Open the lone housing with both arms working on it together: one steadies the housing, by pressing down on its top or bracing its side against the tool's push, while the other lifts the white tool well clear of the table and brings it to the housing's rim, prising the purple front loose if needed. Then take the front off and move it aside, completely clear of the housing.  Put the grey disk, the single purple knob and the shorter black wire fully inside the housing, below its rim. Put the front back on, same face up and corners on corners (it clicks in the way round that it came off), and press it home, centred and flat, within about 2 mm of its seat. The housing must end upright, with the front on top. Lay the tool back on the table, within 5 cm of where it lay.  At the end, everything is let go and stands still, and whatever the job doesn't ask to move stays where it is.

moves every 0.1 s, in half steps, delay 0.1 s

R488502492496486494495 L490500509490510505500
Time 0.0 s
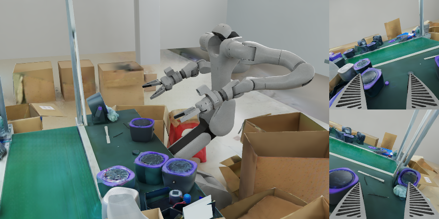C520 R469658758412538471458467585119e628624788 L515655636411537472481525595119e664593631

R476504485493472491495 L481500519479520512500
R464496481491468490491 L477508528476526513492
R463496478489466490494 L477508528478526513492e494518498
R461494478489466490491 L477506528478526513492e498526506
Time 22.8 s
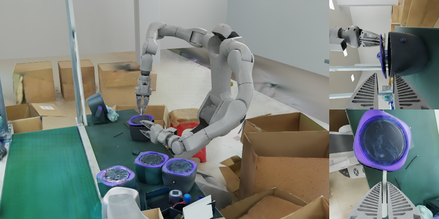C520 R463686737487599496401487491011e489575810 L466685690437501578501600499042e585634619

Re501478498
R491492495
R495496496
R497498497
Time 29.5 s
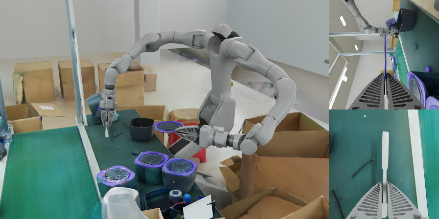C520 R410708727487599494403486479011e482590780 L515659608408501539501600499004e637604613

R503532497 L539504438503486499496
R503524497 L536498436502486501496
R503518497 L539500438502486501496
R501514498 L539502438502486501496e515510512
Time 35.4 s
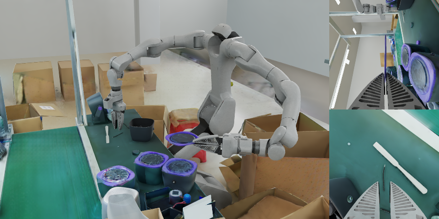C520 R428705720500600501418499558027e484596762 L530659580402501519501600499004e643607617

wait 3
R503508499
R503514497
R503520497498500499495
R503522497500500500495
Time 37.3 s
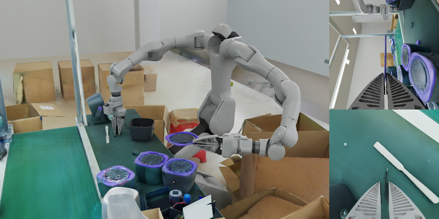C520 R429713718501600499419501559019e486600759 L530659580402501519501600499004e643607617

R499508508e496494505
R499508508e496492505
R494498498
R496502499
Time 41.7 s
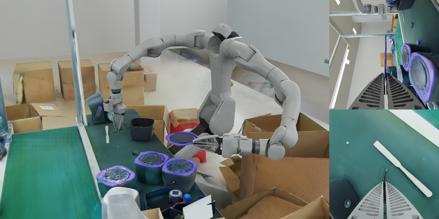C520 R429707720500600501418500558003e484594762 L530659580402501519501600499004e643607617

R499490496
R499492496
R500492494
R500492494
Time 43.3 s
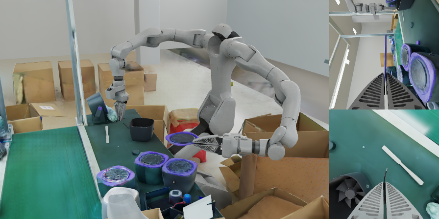C520 R438686716500600500419500558003e481578770 L530659580402501519501600499004e643607617

R549492499e498458529
R547496493e501450522
R551492482
R545496486
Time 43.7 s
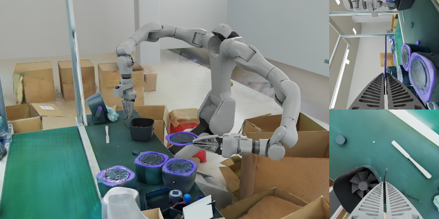C520 R449685714501600500419501558003e481572775 L530659580402501519501600499004e643607617

R546506495
R558514493
R544512495e502478505
R520526499e501496498
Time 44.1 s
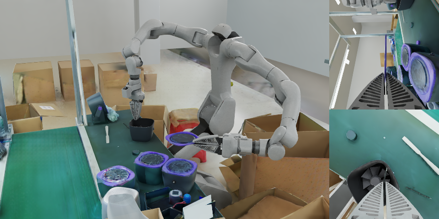C520 R459687713501600500419500558003e481569778 L530659580402501519501600499004e643607617

R508542496
R506556500
R502562507
R502550507
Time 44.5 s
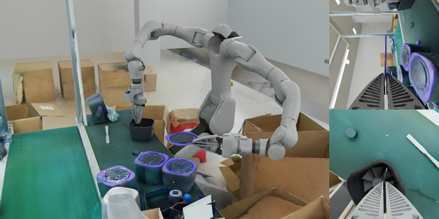C520 R460694712500600500419500558003e481571777 L530659580402501519501600499004e643607617

R502538507
R500522506502500501511
R500514506502500501511
R498510506502500501507
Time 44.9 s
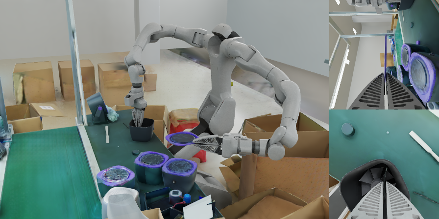C520 R460698712500600500419500558011e481574776 L530659580402501519501600499004e643607617

R499508508
R499508508
R499506504
R499496502
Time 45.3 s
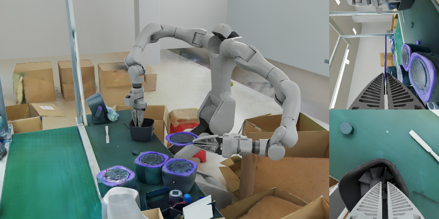C520 R461699712500600500419500558011e481573776 L530659580402501519501600499004e643607617

R497484501
R499454502
R502428501
R498412499
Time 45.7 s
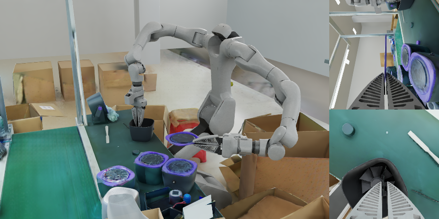C520 R461692713500600501419500558011e481570777 L530659580402501519501600499004e643607617

R496408499e506454513
R497438497e505474510
R499476497
R503492497
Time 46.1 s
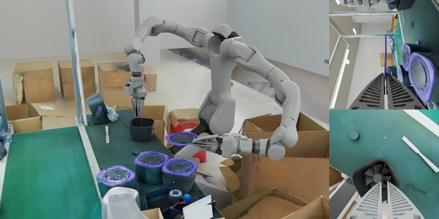C520 R460681713500600501419499558011e482564778 L530659580402501519501600499004e643607617

R504492495
R504492495
R504492495
R501496496
hold
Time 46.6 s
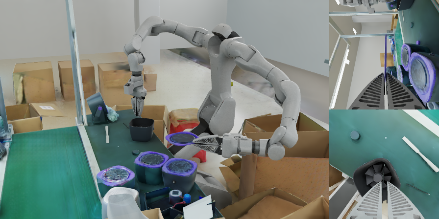C520 R460681713500600501419500558011e482564778 L530659580402501519501600499004e643607617

hold
hold
R500502470495496502517
R500506441492492504517
R500512434492490504510
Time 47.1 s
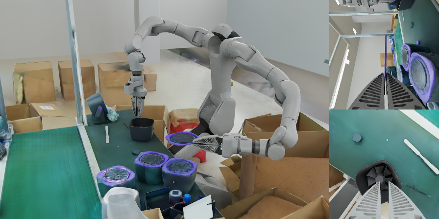C520 R460680707499600498417500556026e482565776 L530659580402501519501600499004e643607617

R499514432492490506518
R500514428492490506516
R500514434492492504509
R500516434492490506518
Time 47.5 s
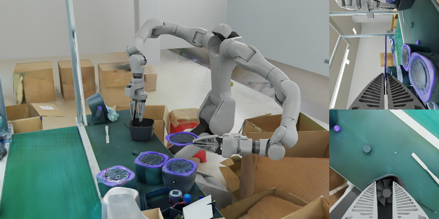C520 R460681694496600492414501551041e482568770 L530659580402501519501600499004e643607617

R500516428492490506517
R503516433492490504510
R501528437492492504507
R501540437492492506506
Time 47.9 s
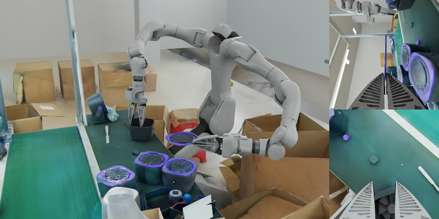C520 R460684680493599486411500545059e482572763 L530659580402501519501600499004e643607617

R502542441492492504500
R505546444492492504500
R502550446492492504500
R507550451493492502500e509552476
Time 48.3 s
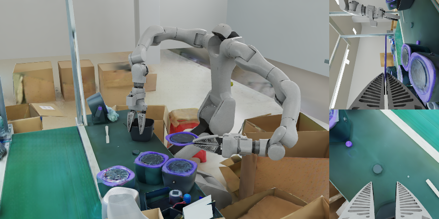C520 R459692669491598480408500540061e483578758 L530659580402501519501600499004e643607617

R504534470496494501500e505540485
R507532481497496501500
R504528478
R503526473497496501500
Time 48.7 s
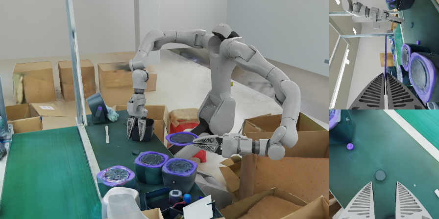C520 R460698663491597477407500537061e485584754 L530659580402501519501600499004e643607617

R502524477
R502522484497498501500
R501518490
R500516494499498502500
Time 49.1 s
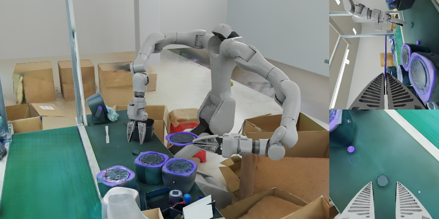C520 R460700660491597476407500536061e486587752 L530659580402501519501600499004e643607617

R500516494
R500516494499496502500
R498518495
R499516496
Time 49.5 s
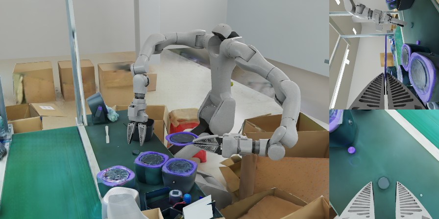C520 R460702658490596475406500535061e486588750 L530659580402501519501600499004e643607617

R501512498
R499510502
R499510504
R497508503
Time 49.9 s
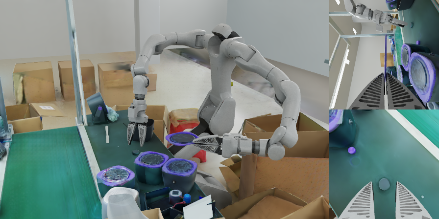C520 R460702658490596475406499534061e487588750 L530659580402501519501600499004e643607617

R499506502
hold
hold
hold
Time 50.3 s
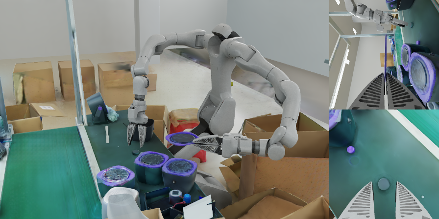C520 R460703658490596475406499534061e487590750 L530659580402501519501600499004e643607617

hold
R503522499
R504542499
R506546500
R504538499
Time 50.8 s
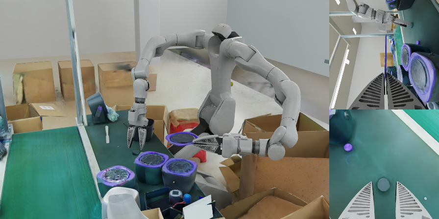C520 R460709658490596475406499534061e488592749 L530659580402501519501600499004e643607617

R503526499
R501518498
R501508498498500499483e500512506
R500504500498500499483e499508508
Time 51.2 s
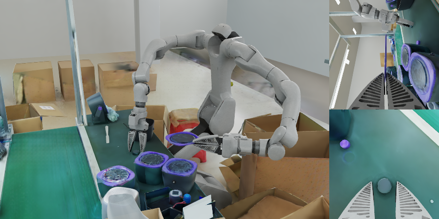C520 R460713658490596475406499534053e489595749 L530659580402501519501600499004e643607617

R500500500498502499492
hold
R501496496
R502496494
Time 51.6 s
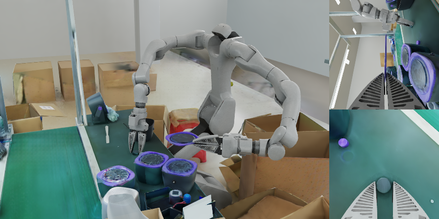C520 R460714659490596475406499534043e488596750 L530659580402501519501600499004e643607617

R501496496498500499483
R503498499500500500483
R501498498500500500490
R501498498500500500490
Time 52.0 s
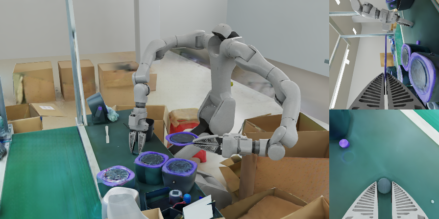C520 R460713658490596474406499534037e488596750 L530659580402501519501600499004e643607617

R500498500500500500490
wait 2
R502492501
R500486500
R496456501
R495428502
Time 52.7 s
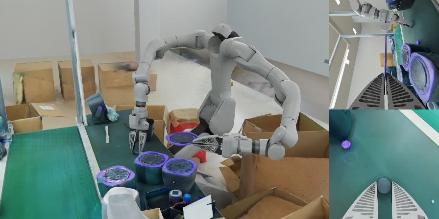C520 R462708658491596474406500534028e488593750 L530659580402501519501600499004e643607617

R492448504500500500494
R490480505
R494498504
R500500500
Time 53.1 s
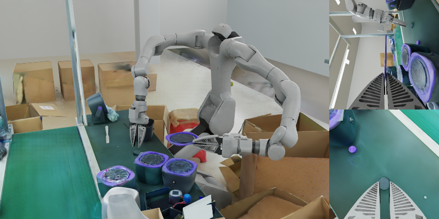C520 R461704658491596474406500534024e487590751 L530659580402501519501600499004e643607617

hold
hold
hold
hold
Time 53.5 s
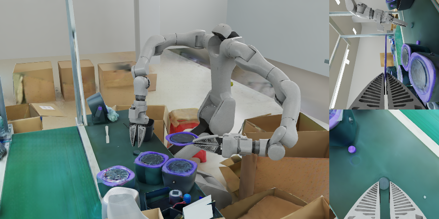C520 R461704658490596474406500534024e487590751 L530659580402501519501600499004e643607617

R501510498500500500538
R501520496500500500538
R501530498500500500522
R497532501502500501505
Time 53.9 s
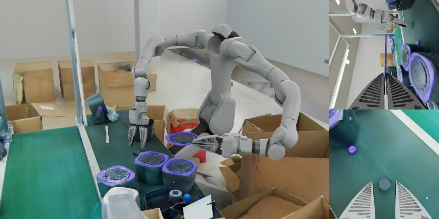C520 R462706656491596474406500534061e487591750 L530659580402501519501600499004e643607617

R496526505
R498522506
R497522508
R496520505
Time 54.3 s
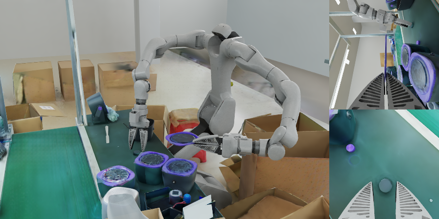C520 R462709657491596474406500535061e488594749 L530659580402501519501600499004e643607617

R494516504
R496516505
R496516505
R495516507
